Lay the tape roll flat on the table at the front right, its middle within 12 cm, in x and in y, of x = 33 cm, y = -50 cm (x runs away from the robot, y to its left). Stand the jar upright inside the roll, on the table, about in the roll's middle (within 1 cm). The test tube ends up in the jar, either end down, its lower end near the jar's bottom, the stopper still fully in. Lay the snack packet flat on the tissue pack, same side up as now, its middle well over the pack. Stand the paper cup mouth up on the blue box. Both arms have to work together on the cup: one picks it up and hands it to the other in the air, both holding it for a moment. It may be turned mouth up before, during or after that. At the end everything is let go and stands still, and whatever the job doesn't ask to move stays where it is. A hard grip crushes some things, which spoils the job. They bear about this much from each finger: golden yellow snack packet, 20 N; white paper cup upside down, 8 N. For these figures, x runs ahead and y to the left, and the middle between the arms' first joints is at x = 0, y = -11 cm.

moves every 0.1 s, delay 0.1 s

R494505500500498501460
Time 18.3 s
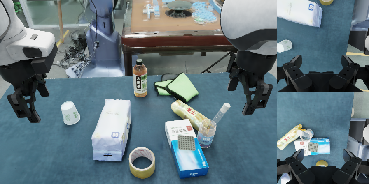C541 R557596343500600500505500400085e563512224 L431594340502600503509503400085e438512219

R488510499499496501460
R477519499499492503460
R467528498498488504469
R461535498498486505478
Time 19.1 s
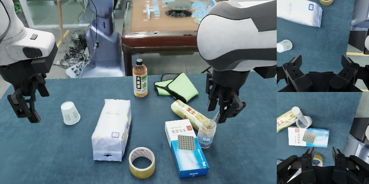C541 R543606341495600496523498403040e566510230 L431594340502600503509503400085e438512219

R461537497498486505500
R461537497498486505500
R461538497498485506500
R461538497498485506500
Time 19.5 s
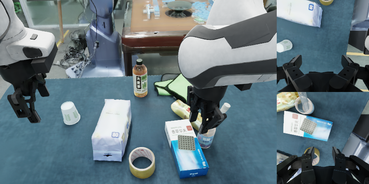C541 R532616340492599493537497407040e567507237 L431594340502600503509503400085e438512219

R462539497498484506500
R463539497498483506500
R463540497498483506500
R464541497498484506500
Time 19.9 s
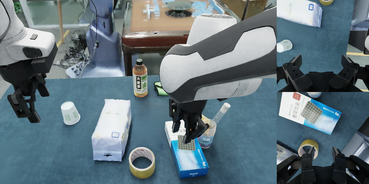C541 R521625339488599490551498414040e565505248 L431594340502600503509503400085e438512219

R466542498498486505500
R476531499498491504500
R479530501498492503500
R480527503499492503500
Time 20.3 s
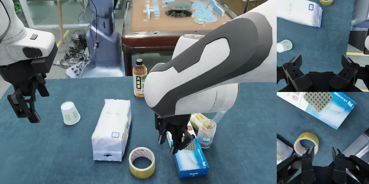C541 R513636337485598486562498422040e561504259 L431594340502600503509503400085e438512219

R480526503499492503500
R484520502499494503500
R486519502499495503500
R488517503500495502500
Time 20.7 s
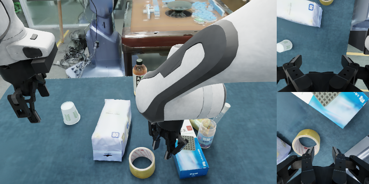C541 R508642336484597483567498426040e557504266 L431594340502600503509503400085e438512219

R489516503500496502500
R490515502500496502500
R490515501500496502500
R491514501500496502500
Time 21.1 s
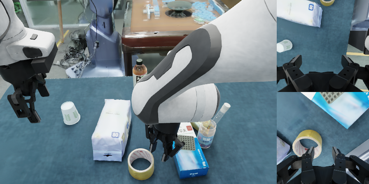C541 R506645336484597482570498428040e555504270 L431594340502600503509503400085e438512219

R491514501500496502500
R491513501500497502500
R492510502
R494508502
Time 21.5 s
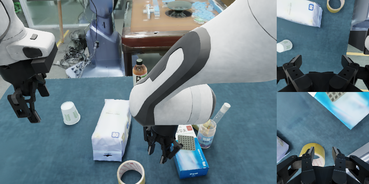C541 R505648336483597481572499431040e553505273 L431594340502600503509503400085e438512219

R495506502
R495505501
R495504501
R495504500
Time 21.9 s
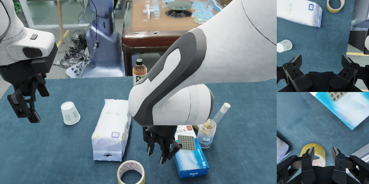C541 R505649337483597481572499431040e552505275 L431594340502600503509503400085e438512219

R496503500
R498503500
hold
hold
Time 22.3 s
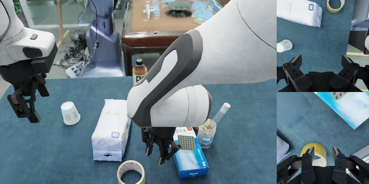C541 R504650336482597481573500431040e551505275 L431594340502600503509503400085e438512219

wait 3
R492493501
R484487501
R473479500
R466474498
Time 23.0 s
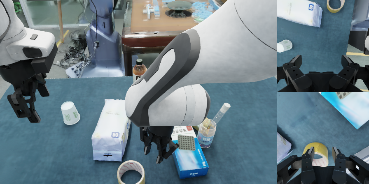C541 R501649338482597482573501432040e551506275 L431594340502600503509503400085e438512219

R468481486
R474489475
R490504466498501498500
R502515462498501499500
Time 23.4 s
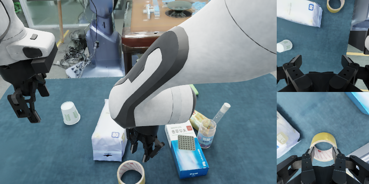C541 R491645335481597482574502433040e549505274 L431594340502600503509503400085e438512219

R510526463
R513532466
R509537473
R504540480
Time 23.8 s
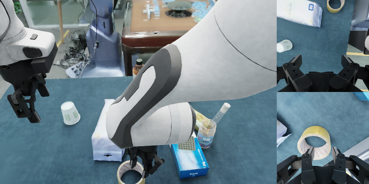C541 R491652326481596481573501432040e547506274 L431594340502600503509503400085e438512219

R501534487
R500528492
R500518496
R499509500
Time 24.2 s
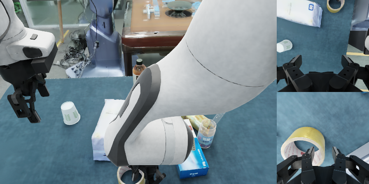C541 R492662321482597481573500432040e542508280 L431594340502600503509503400085e438512219

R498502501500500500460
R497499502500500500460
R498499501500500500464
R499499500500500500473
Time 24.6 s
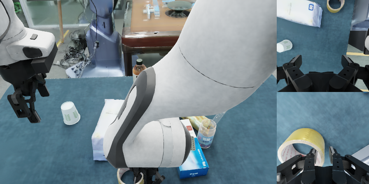C541 R492663321482597481573500432022e541509281 L431594340502600503509503400085e438512219

R500499500500500500483
R500500499500500500490
R500500499500500500490
R500500499500500500490
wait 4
R501488501
R503477502
R510465507
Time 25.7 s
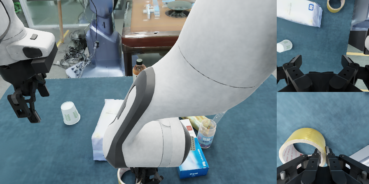C541 R491663321482597481573500432010e541509281 L431594340502600503509503400085e438512219

R518456510
R530454515
R539456518499503500491
R546463518499503499491
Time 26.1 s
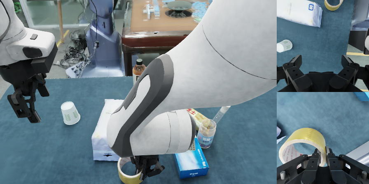C541 R493654326482597482574501432010e547506275 L431594340502600503509503400085e438512219

R549469518498503499491
R550474516498503499491
R551477514498502499491
R552479511
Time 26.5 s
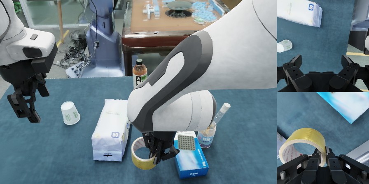C541 R505647334481597483571501430010e554504270 L431594340502600503509503400085e438512219

R553480508499501499491
R554481502
R555483497
R556485490
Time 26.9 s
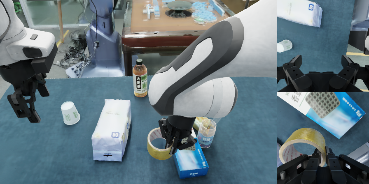C541 R518643339481597483570501428010e559504267 L431594340502600503509503400085e438512219

R557486486
R556488481
R555488478
R554490475
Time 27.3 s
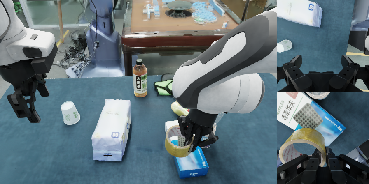C541 R533641339482597483569500428010e563504262 L431594340502600503509503400085e438512219

R553491474
R553493475
R553494476
R553497479
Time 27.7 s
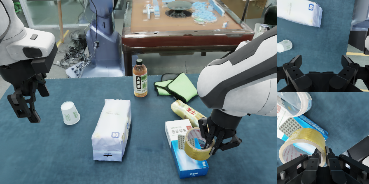C541 R548640336482597483570500428010e566504256 L431594340502600503509503400085e438512219

R552499482499500501491
R552503486499501501491
R551505489499502500491
R551510494498502500491
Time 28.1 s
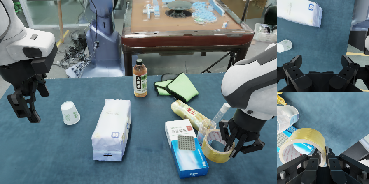C541 R562641334481597484569501427010e567504253 L431594340502600503509503400085e438512219

R550514500498502500491
R551519507498502499491
R552523512498503498491
R548528513498502498491
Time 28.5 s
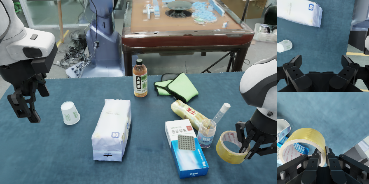C541 R574644334479597485566502425010e568504258 L431594340502600503509503400085e438512219

R542530512498502499491
R533527509
R524527507
R517524505
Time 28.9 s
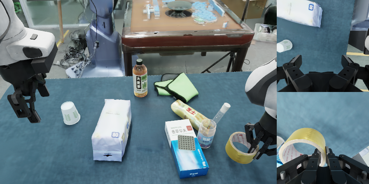C541 R584652338480597484564501423010e569505272 L431594340502600503509503400085e438512219

R512522503
R509519503
R506516503
R505512503
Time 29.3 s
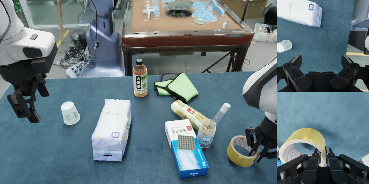C541 R587658339480597484564500423010e568507281 L431594340502600503509503400085e438512219

R504510503
R503510503
R503510503
R503510502
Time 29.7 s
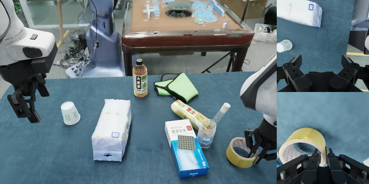C541 R587661340480597483564500423010e567508285 L431594340502600503509503400085e438512219

R503507502
R503505502
R503503502
R503501502
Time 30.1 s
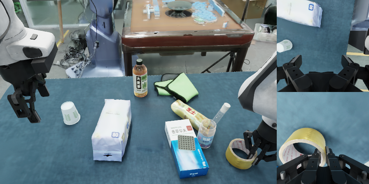C541 R587663340480597483564500423010e567509288 L431594340502600503509503400085e438512219

R502501501
R502501501
R502501501
R502501500
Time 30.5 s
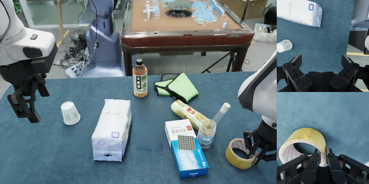C541 R587663340480597483564500423010e567509288 L431594340502600503509503400085e438512219

hold
hold
hold
hold
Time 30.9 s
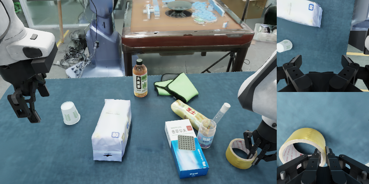C541 R587663340480597483565500424010e567509289 L431594340502600503509503400085e438512219

hold
R501499500500500500529
R501499500500500500529
R501499500500500500527
R501499499500500500518
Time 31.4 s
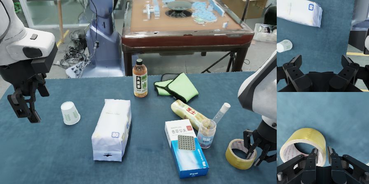C541 R587663340480597483565500424025e567509289 L431594340502600503509503400085e438512219

R500500499500500500509
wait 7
R502489501
R504479502
R503465508
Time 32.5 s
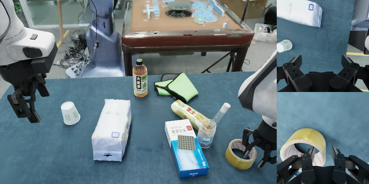C541 R588663340481597483565500424039e567509288 L431594340502600503509503400085e438512219

R500454512
R494449517495503508500
R489449519491505514500
R486453523487506518500
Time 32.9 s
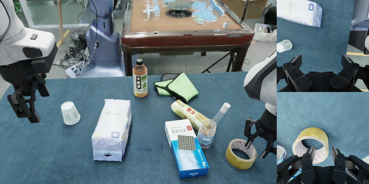C541 R588653344478596482565501424039e568507282 L431594340502600503509503400085e438512219

R484459527485506519500
R480468532484505520540
R479477535483505521540
R478489538482504521540
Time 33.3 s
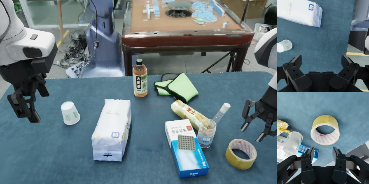C541 R582639351459587473560504420047e568508285 L431594340502600503509503400085e438512219

R478497540482503522534
R479506539482502521525
R481511536484501519516
R485512532486501516507
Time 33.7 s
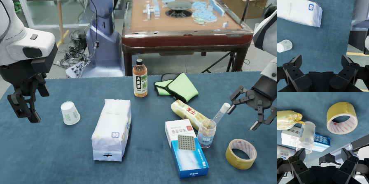C541 R574636361441572464555503417082e568515301 L431594340502600503509503400085e438512219

R490509522490500512500
R492506519492500510500
R492502516493500509500
R491500515494500508500
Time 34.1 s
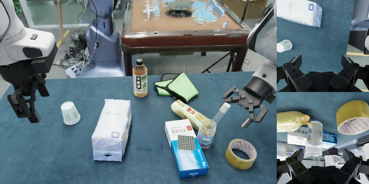C541 R571641367433562458554501416085e570524314 L431594340502600503509503400085e438512219

R492499513494500507500
R492500512494500507500
R492500511494501506500
R492500511494501506500
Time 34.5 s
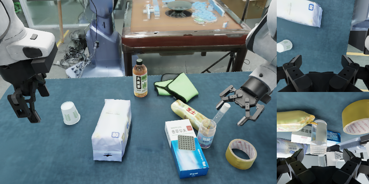C541 R569642370430557457553502415085e571528318 L431594340502600503509503400085e438512219

R492500510494501506500
R493499508494500505500
R495498506495500503500
R496497504495500502500
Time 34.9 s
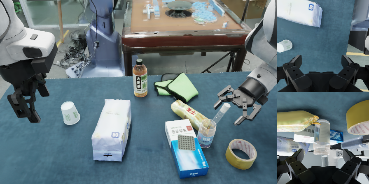C541 R568643372427553456553502415085e572531321 L431594340502600503509503400085e438512219

R496495503496500502500
R496494503496500502500
R496494502496500502500
R497496502496501501500
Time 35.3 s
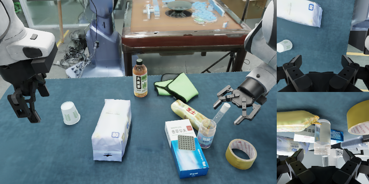C541 R567642372427552455553502415085e572532321 L431594340502600503509503400085e438512219

R498498502
hold
hold
hold
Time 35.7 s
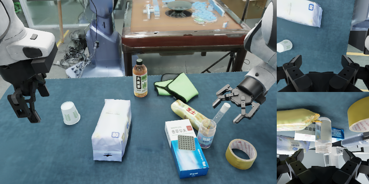C541 R567642373426550454553500415085e572533322 L431594340502600503509503400085e438512219

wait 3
R492505495
R484511490
R474518484
R467524479
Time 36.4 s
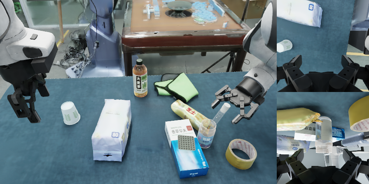C541 R565642372426548454553499415085e572533322 L431594340502600503509503400085e438512219

R465528477
R465527476503500497500
R471521479503499497500
R478514483504499497500
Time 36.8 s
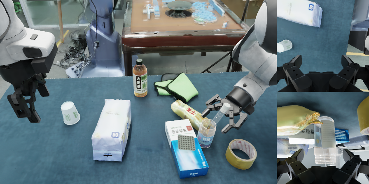C541 R555650367425547453552497415085e570533323 L431594340502600503509503400085e438512219

R488507488505500498500
R495502492505500498500
R499500493505500498460
R500500494505500498460
